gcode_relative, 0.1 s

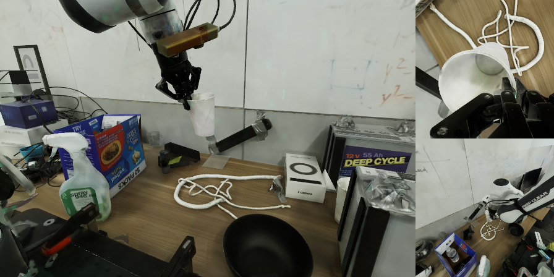R 481 51 312, 30 -12 -95, -84 43 -32, 6. Camera 1 -245 416, 84 42 -34, 44 -90 -3

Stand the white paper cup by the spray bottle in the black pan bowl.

G91 G1 X-6.5 Y-9.9 Z-3.3 A0.1 B0.1 C-2.4 S7.6
